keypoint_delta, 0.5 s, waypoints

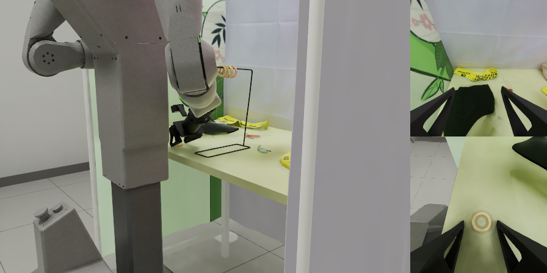R -98 323 1360, -46 72 52, 76 1 65, 62. L -19 65 1618, 75 39 54, 60 -4 -80, 89. Camera 338, 0 22 98, 100 1 0

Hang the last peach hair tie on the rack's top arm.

R499505502526498525474497480 L498499501
